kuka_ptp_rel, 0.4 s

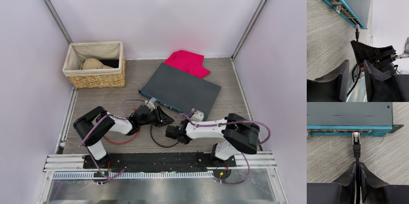R joints 65 86 38 -54 53 102, 178 -192 37, 68 -44 -59, -52 -85 4, 4. L joints -51 99 31 47 16 -75, 204 -70 86, 35 -88 -33, -2 -36 93, 25. Camera -174 6 951, 50 2 -87, -1 -100 -3

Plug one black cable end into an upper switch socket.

R: PTP_REL {A1 -0.07, A2 -0.08, A3 -0.30, A4 0.38, A5 0.17, A6 -0.16}
R: GRIP(0.0)
L: GRIP(25.6)
